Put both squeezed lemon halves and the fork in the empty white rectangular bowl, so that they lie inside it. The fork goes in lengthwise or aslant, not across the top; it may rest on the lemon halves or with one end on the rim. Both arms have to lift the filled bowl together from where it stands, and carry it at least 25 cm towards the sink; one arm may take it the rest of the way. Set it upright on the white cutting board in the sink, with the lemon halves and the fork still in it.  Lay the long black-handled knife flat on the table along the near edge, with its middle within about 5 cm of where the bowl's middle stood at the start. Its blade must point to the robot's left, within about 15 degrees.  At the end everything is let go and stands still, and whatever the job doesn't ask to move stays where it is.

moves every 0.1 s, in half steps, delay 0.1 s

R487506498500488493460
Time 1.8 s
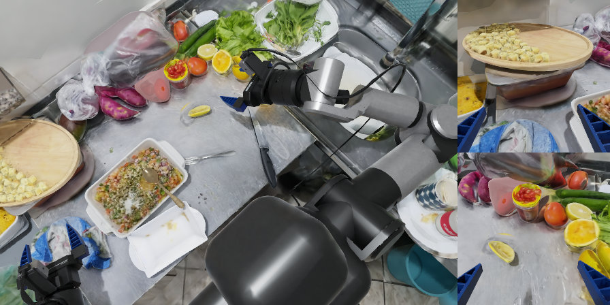C573 R505699358430560540552504585102e615660309 L389700252454528584588499548102e466722170

R475514494499476487460
R470516497499472484467
R468518499500470483486
R469514502501468481495
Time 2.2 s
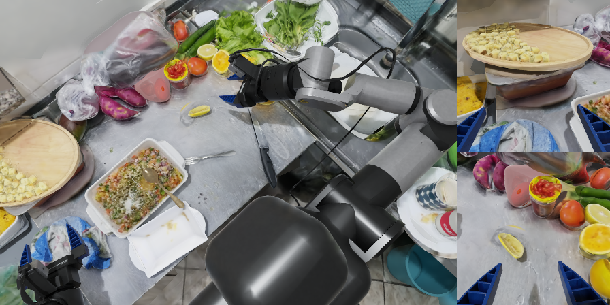C573 R499703355430568524533500594056e609653315 L389700252454528584588499548102e466722170

R469514502501470481500
R468510504502470484500
R459508495498468486500
R456508495498468486500
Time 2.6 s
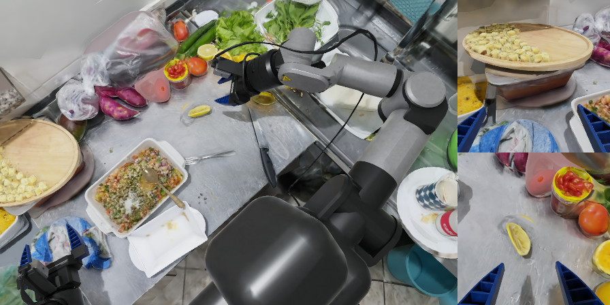C573 R494708355437578508509497600055e597653323 L389700252454528584588499548102e466722170

R458508494498468486500
R458510494499468484500
R459512495499468484500
R462522494499472487500
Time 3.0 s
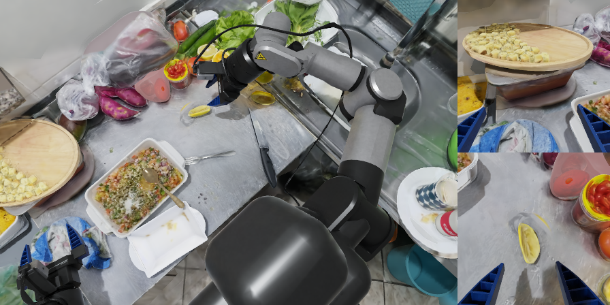C573 R486711353447585493484498599055e581661329 L389700252454528584588499548102e466722170

R466530495500480490500e437494511
R475528494499484492500e452486507
R487524501499490494500
R493522500
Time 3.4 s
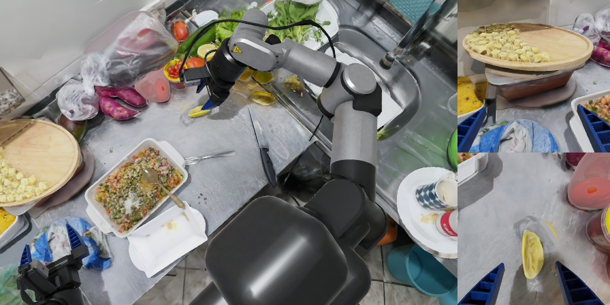C573 R481717353453587486472500596055e570661331 L389700252454528584588499548102e466722170

R496520499
R496518499e496488502
R497516500500498497500e496484502
R502512504
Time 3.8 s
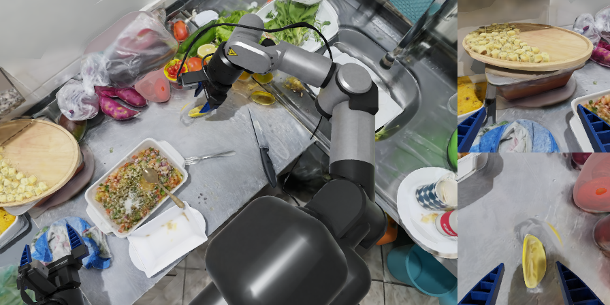C573 R480721352454588485471501596055e569661332 L389700252454528584588499548102e466722170

R497510500
R497510498
R497510500
R500508500
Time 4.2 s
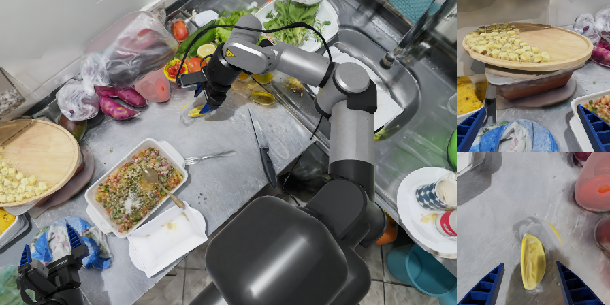C573 R479722352455588485471501596055e568660332 L389700252454528584588499548102e466722170

R502504501e500490500
Re502488501
hold
hold
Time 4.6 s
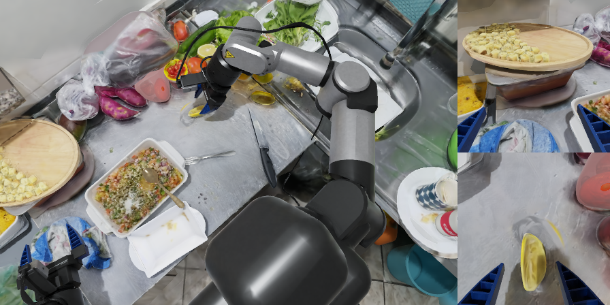C573 R480723352455588485471501596055e568660332 L389700252454528584588499548102e466722170

hold
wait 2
R494518501
R488536503
R491550498501500498500
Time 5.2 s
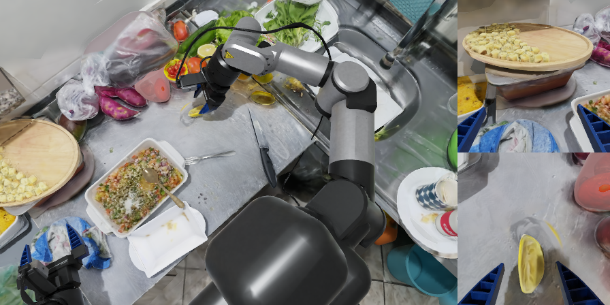C573 R478726353454588486470500596055e567661332 L389700252454528584588499548102e466722170

R497552498
R499544494
R500536497
R500520500498500499460
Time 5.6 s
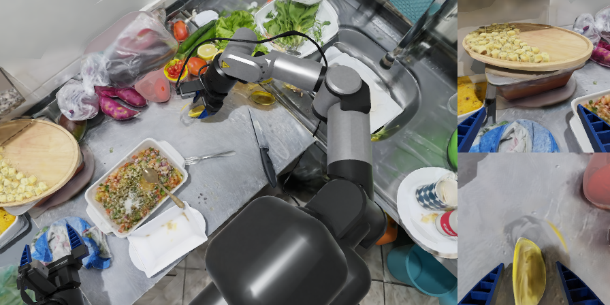C573 R477734352455588486471500596055e566664331 L389700252454528584588499548102e466722170

R501510498498500499460
R501504498500500500461
R502504497500500500478
R504504495500500497484
